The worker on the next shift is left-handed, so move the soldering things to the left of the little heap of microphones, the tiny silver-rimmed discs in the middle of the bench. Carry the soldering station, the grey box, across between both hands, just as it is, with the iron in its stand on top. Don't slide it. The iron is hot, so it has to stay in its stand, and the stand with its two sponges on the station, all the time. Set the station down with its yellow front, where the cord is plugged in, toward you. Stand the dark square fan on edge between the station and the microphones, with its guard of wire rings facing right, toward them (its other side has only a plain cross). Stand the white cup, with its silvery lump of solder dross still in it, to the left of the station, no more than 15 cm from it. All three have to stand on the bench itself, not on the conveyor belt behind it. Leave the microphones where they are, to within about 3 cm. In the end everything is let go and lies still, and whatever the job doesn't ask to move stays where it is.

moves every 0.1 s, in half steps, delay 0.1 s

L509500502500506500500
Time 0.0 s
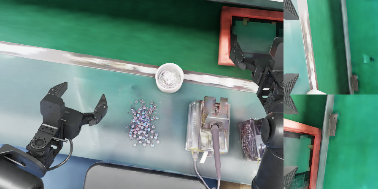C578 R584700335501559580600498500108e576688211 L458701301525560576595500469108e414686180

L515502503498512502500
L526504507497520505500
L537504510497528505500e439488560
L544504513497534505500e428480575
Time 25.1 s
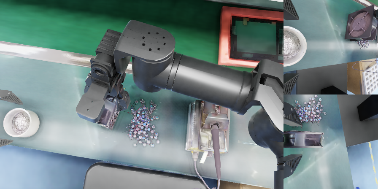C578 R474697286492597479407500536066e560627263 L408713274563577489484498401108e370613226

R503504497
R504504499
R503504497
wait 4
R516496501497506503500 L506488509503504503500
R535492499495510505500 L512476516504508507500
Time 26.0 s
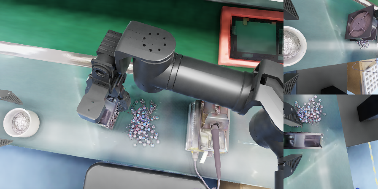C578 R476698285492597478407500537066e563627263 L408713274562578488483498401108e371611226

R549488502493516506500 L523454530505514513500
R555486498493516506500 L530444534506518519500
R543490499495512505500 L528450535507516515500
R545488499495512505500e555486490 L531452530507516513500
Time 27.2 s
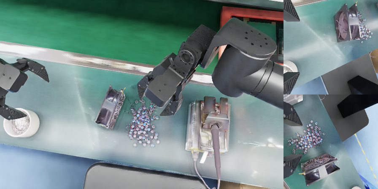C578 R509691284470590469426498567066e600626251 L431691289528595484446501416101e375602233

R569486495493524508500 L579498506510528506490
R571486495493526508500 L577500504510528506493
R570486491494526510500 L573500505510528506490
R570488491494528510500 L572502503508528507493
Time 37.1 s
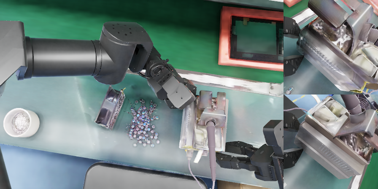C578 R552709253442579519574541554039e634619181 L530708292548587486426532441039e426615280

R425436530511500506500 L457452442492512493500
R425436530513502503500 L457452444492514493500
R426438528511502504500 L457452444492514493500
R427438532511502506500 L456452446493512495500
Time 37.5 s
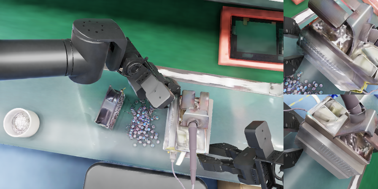C578 R539702251443580518574541554039e634621188 L517701290548586485425532442039e414611276

R428440534511504506500 L455454450495510495500
R428442534511504504500 L455456450495512495500
R428444534511504504500 L453460453495512495500
R426448536513504505500 L452462455495510495500
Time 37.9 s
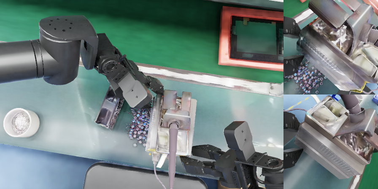C578 R526696250443580518574541553038e633624199 L504694289548587485425532442039e402608269

R424452539511504506500 L450466458495510495500
R424454537509504504500 L450470460494510493500
R423458541509504504500 L449474464494510493500
R421462542511504506500e461540584 L448478466495510495500
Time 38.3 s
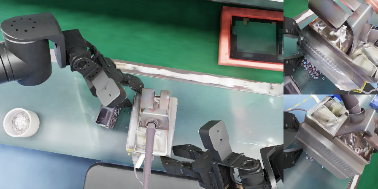C578 R513691250443580518574540554038e628629215 L491690289548586485425532442039e392609261

R422468545510506506500e452546582 L449482470495510495500
R418468548508508509500 L447486474495510495500
R419470552510508506500 L448488478495508495500
R419474552510506506500 L449490480495508495500
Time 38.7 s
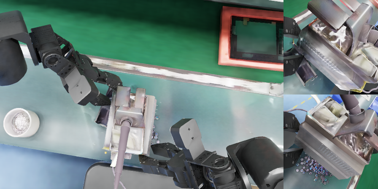C578 R498690252443580519574540554038e618636230 L476689291547587485424532443039e384612253

R421476550508506507500 L451490480494508493500
R421476550508508507500 L451490482496508493500
R421476550508508507500 L452490484496508493500
R421476550508508507500 L450490486496506493500
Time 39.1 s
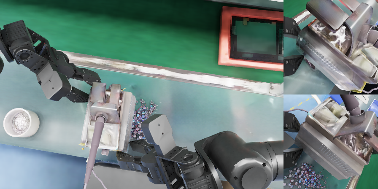C578 R484689254443580518573540555038e605642243 L462689293547587485424531443039e379616247

R421476552508508507500e425524543 L450490488496506493500
R419474552508508507500e424524539 L451492490499506494500
R420474554508508507500 L449492492499506494500
R420472554508508507500 L450492494498506492500
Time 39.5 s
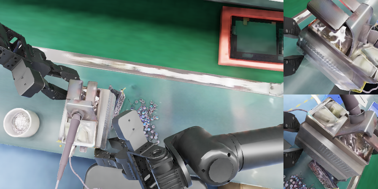C578 R470690256443580518573540555038e590646251 L448689295547587485424532443039e376618243

R419472552508508507500 L448492495496506493500
R421472552508510507500 L448494495497504495500
R423482551508510507500 L452504496499504494500
R425492553508508507500 L452516496499504494500
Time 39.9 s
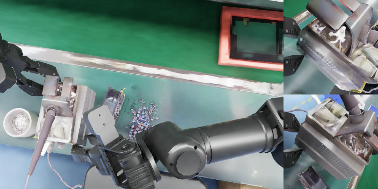C578 R456690258442580518573540555038e577648255 L434690297547587486424532444039e376620242

R443514549508508507500 L469538490497504495500
R459530546508508507500e472528492 L487554486497506495500
R476542540505508505500e487534486 L506564480494508493500
R484544540506508507500 L515566476494508493500
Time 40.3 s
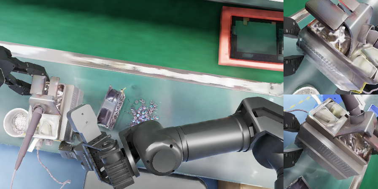C578 R449700260442580519573540555038e570652255 L427700299548587486424532443039e378621245

R490544539506508507500 L521566473494508493500
R490544539508508507500 L522566471494508493500
R490542541508508507500 L522562471494508493500
R489538543508508507500 L522560469494508493500
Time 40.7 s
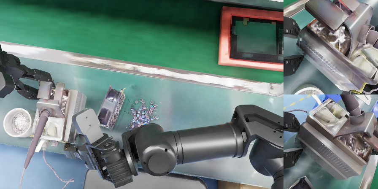C578 R448714260442579518573540556038e570658251 L427715299547587486424532443039e381624250

R489524545508510507500e497526484 L524544470494508493500
R489510543506510507500e497522484 L524532468494508493500
R489496543506508507500 L522516471494508491500
R489484545508508507500 L521506475494508491500e511504514
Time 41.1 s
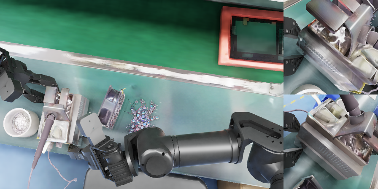C578 R448723259442580518573540555038e570662249 L427723298548587485425532443038e384626254

R491482545508508507500 L522502477494508493500
R492484539507508505500 L519502475495508495500
R493486534507508505500 L515500476495508495500
R495488532505506505500 L513500477495506495500
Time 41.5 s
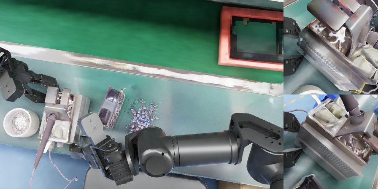C578 R449725259443580519573540555038e570663248 L427724299547587485424531443038e385627255

R494490530505506505500 L509502478497506497500
R496492528505504503500e501508494 L508502482497504497500
R496494521 L507502484
R497498517500504502500 L505502487498502498500
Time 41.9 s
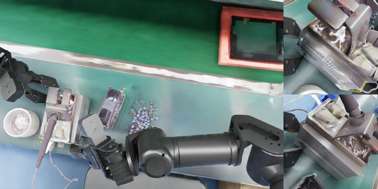C578 R449725260442579519573540555038e570664247 L427725299547587485424531443038e385627256

R499498515 L507500486
R500498510 L506498490
R501500506500500500500 L505498493
R500502502500500500514 L503500497500502498514
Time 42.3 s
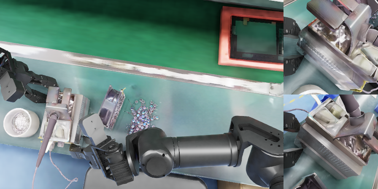C578 R448725260442579519573540555038e570665246 L427725299547587485424531443038e386627256

R502504500 L502500500500500500500
hold
R502500498498498498494 L502500498500500500494
R500498498498498500491 L501500496500500500491
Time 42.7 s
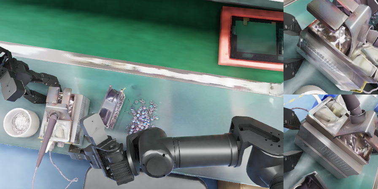C578 R449726260442580518573541555046e570665246 L427725299547587485424531443047e386627256

R497496503500500500492e499506496 L499500496500500500492
hold
hold
hold
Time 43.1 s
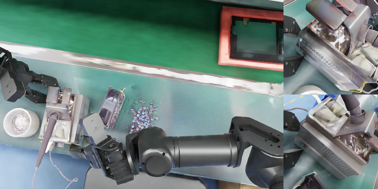C578 R449726260442580518573540555041e570665246 L427725299547587485424531443042e386627256

hold
hold
hold
hold
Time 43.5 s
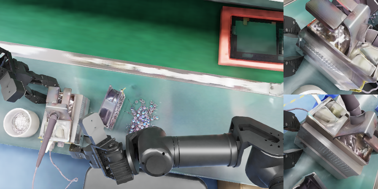C578 R449726260442580518573540555041e570665246 L427725298547587485424531443041e386627256

hold
R503498495500500500512 L499498504500500500512
R505498493500500500512 L495498507500500500512
R511486483500500500510 L493490516500500500510
R518476478 L490482521
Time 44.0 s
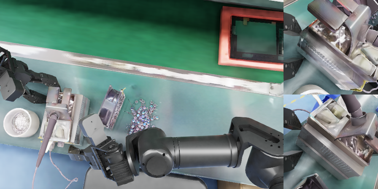C578 R450725258443580518573540555052e571665246 L426724300548587485424532443052e386627257

R525448466 L488464529
R535430462 L489450535
R544418466501500504511e543496489 L491434545
R551418473502500502511e548494488 L491428545
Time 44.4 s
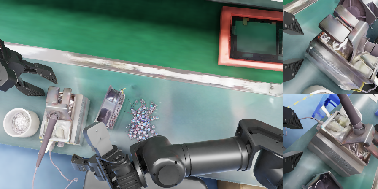C578 R456713251443580518573540555055e577664245 L425714306548586484424532443053e389626260

R555430480500500502525 L484426540502500502522
R552438487500498502520 L479426535502500502522
R556448496502500500531 L476430530500500502539
R552446495502500502522 L474436524500500502529
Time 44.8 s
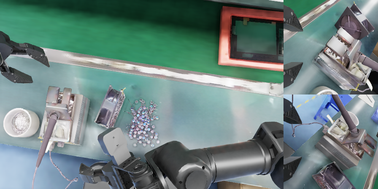C578 R467700248443580518573540555082e586661243 L421699313548586484424532443078e391623262

R544456495502500502525 L479454517500500502529
R538464498502500500515 L486466513502500500517
R522480499500500500509 L495482507502500500509
R507492505 L499494504
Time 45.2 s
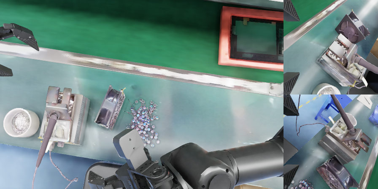C578 R474693247442580518573541555107e593658243 L418692315547587485424532443107e392622263

hold
hold
hold
hold
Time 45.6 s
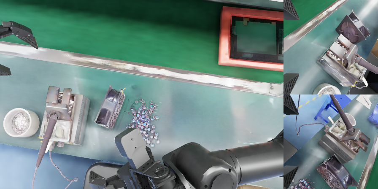C578 R474693247442579518573541555107e593657242 L418691315548587485424532443108e392622263

hold
hold
hold
hold
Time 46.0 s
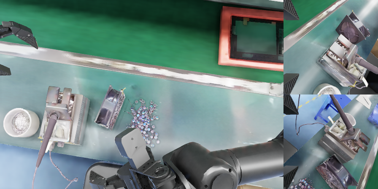C578 R474693247442580518573541555107e594657242 L418691315548587485424532443108e392622263

hold
hold
hold
hold
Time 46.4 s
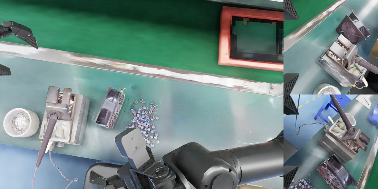C578 R474693247442580518573541555107e594657242 L418691315548587485424532443108e392622263

hold
hold
hold
hold
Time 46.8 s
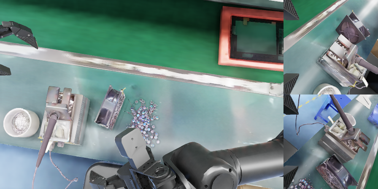C578 R474693247442580518573541555107e594657242 L418691315548587485424532443108e392622263

done
